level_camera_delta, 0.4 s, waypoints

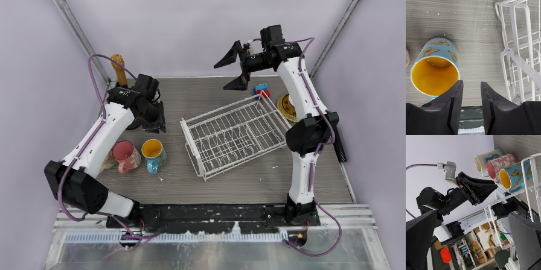R 56 529 540, -90 40 15, 37 91 -21, 89. L -176 660 402, 10 93 36, 98 -15 10, 24. Camera 856, -2 87 49, 100 2 0

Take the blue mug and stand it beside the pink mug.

done
